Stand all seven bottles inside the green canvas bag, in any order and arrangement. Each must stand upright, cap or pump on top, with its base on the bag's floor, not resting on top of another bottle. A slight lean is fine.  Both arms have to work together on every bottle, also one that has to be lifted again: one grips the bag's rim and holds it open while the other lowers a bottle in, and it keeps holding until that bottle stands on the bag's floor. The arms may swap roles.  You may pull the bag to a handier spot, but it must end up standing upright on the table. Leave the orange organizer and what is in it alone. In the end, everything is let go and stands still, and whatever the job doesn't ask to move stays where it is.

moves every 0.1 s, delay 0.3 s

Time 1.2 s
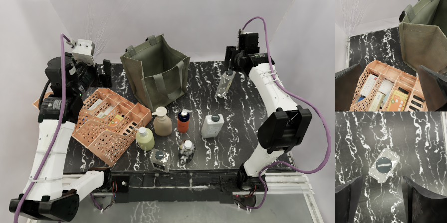C559 R576654406512564576599498486062 L434618369510524597598512487090

R501494504501505500500
R502494501501504500500
R502493501502503499500
R502492502502503499500
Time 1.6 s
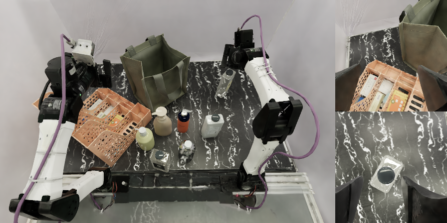C559 R575657410514568572598500480062 L434618369510524597598512487090

R502492502502502499500
R501492502
R501494502
R500498501
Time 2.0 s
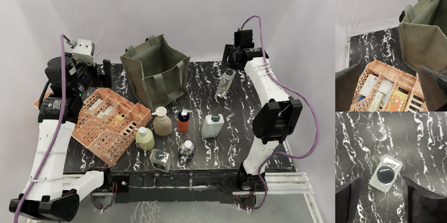C559 R576657410515568572598500479062 L434618369510524597598512487090

hold
hold
hold
R501512501497497501500
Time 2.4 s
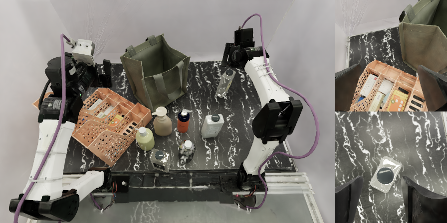C559 R576656410517566573597500478062 L434618369510524597598512487090

R502524502494494501500
R502531502494494501500
R500535502495494501500
R502531500496496501500
R502525502499496501500
R502515503500496501500
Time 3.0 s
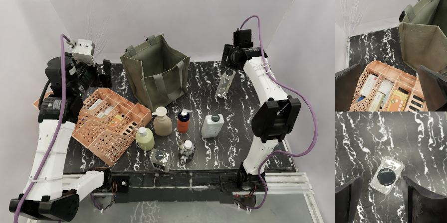C559 R575660411515569571598500479062 L434618369510524597598512487090

R502511503501497500500
R502506502501497500500
R502506502500497500500
R502506500
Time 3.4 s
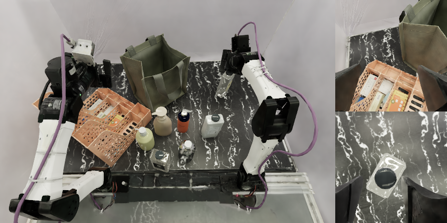C559 R575666410514571569598500480062 L434618369510524597598512487090

R502507500500497500500
R502507500
R501504499
R500498501501499500460
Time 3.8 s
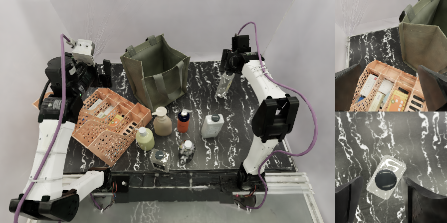C559 R575666411513570570598500481062 L434618369510524596598512487090

R499495501501499500460
R499495500501500501460
R499500498499500500467
R499500498499500500467
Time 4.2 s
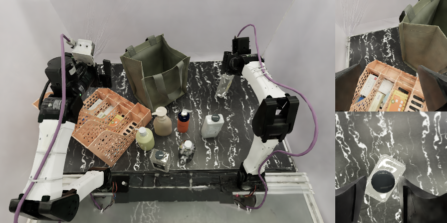C559 R576668411513570570598500483042 L434618369510524596598512487090

R499500498499500500467
R499477503505500500490
R499453509511500501490
R501442506510500500490
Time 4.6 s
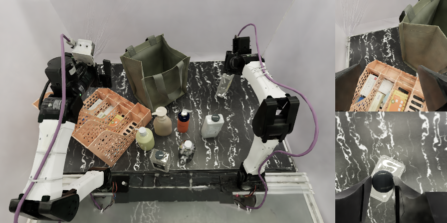C559 R576667412512570570598500483034 L434618369510524596598512487090

R503431505510500500490
R514425501511498500490
R524426494511496499490
R538443482509493498490
R547455472507491497490
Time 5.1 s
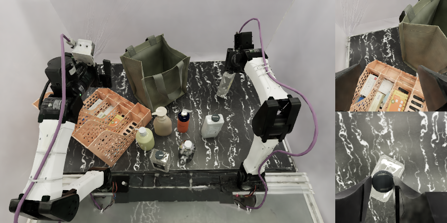C559 R576660409511572569599500484034 L434618369510524596598512487090

R549461465508489497490
R546463463510487497490
R542472465511485497490
R538481468511484497490
